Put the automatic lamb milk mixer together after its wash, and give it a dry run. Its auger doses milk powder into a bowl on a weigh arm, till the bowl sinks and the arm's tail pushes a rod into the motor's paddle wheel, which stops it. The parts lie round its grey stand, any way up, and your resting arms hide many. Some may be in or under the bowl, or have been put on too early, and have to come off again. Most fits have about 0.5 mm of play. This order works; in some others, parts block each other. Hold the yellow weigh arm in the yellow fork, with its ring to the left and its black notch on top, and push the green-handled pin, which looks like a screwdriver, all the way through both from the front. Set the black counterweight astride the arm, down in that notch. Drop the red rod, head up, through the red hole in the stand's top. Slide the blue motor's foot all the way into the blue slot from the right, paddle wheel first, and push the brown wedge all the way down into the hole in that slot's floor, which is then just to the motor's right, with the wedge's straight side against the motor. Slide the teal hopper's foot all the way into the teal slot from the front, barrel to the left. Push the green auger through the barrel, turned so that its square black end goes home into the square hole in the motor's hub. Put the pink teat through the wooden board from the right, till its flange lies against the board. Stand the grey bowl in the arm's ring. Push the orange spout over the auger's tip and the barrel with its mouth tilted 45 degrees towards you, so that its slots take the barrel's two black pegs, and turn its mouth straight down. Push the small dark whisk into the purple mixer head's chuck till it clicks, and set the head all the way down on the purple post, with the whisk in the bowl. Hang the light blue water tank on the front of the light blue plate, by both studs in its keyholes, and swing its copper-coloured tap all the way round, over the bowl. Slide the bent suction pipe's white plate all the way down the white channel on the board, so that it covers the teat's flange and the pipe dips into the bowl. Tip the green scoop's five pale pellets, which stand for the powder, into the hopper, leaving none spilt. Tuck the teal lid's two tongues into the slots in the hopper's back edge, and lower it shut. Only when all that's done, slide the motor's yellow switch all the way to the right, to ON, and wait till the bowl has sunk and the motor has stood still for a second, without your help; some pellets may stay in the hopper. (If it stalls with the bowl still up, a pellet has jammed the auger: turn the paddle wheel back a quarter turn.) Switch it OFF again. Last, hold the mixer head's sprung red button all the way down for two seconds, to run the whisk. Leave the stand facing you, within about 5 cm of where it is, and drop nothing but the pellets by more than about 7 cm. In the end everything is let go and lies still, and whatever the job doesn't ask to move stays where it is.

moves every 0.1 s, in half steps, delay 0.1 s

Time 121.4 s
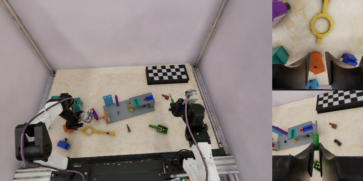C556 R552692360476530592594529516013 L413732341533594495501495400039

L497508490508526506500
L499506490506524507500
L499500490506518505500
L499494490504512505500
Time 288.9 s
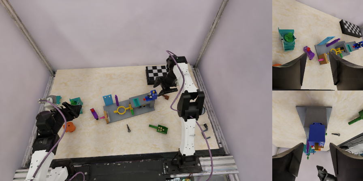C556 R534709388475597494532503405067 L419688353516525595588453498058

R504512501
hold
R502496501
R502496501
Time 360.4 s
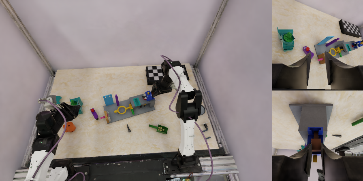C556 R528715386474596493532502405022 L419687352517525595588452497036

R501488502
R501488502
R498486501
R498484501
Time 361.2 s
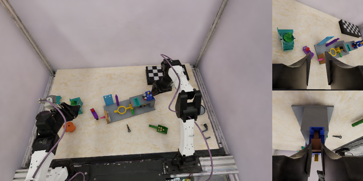C556 R528714387476597494533502406022 L419687352517525595588452497036

R497496497
R498496499
R498496499
R499496498
R499496498
R499496498
R499496498
R499496498
R499496498
R499496498
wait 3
R497496497
R497496497502500501490
R496494495
R494494495503498503490
R496498499
R494504502
R496508501
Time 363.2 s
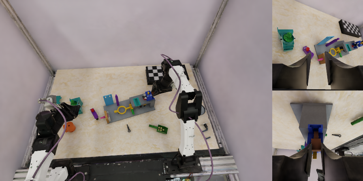C556 R528713386475597494533503406022 L419687352517525595588452497036

R497506503
R499504502
R499504502
R499504502
R499504502
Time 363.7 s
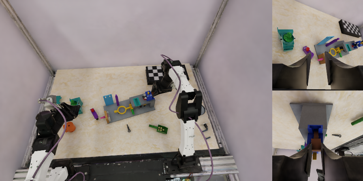C556 R528714386475597494533503406022 L419687352517525595588452497036

hold
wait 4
R500502500
R500504500
R500506500
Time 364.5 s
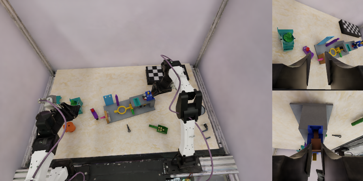C556 R528714386474597495533503406022 L419687352517525595588452497036

R498506501
R498506501
R498506501
R500506500498500499490
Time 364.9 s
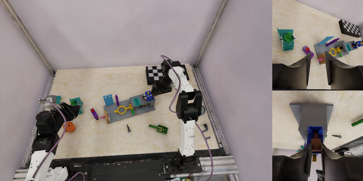C556 R528715386474597495533503406022 L419687352517525595588452497036

R500506500
R500508500
R498510501
R498510501
R498512501
R498512501
R498514501
R498516499
R498516499
R498518499
R498520501
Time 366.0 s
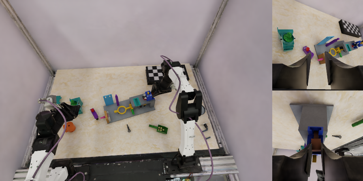C556 R528715386474597495533504406022 L419687352517525595588452497036

R500500500500500500490
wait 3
R500502500
R500504500498500499490
R500504500
R500506500495502497490
R501506504
R500506506
R500506506
R498506509
R498506509
R498506509
R500510506
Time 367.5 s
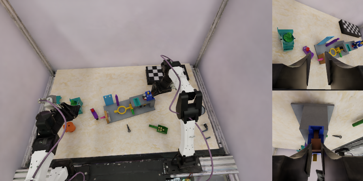C556 R528715386474597496533505406022 L419687352517525595588452497036

R499512504493502498490
R499512504493502498490
R501512502493502498490
R502516499493502498490
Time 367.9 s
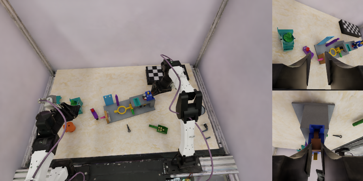C556 R527714387474597496533505406022 L419687352517525595588452497036

R501518498
R503512497
R503508495
R505508494
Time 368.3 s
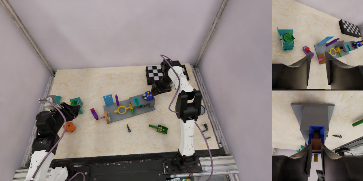C556 R527715387475597495533504406022 L419687352517525595588452497036

R505508494
R507508494
R506508492
R507508494
R507508494
R507508494
R507508496
R506506498
R502504501
R501504502
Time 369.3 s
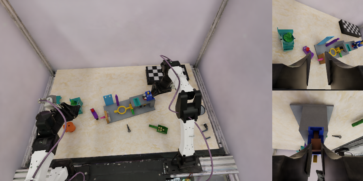C556 R528715386475597494533503406022 L419687352517525595588452497036

R499504504
R501504502
R502506501
R502508501
R502508501
R501508502
R501506502
R501506502
R502506501
R501506502
R500506500
R500506500
